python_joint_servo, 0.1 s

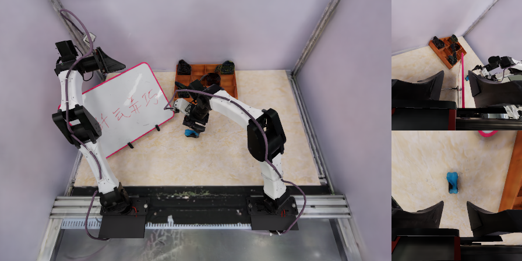R joints 39 120 103 -55 -14 -39, 344 -7 88, 7 38 -92, 98 -19 -1, 64. L joints 20 136 138 -37 78 -4, 549 329 272, 49 -86 -13, -63 -46 63, 66. Camera -112 -19 860, 49 3 -87, 0 -100 -3
right.servo_j([0.674, 2.097, 1.795, -0.957, -0.242, -0.674])
right.gripper.move(0.064)
left.servo_j([0.353, 2.375, 2.401, -0.647, 1.358, -0.071])
left.gripper.move(0.066)

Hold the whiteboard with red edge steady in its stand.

left.servo_j([0.353, 2.361, 2.399, -0.652, 1.354, -0.065])
left.gripper.move(0.065)
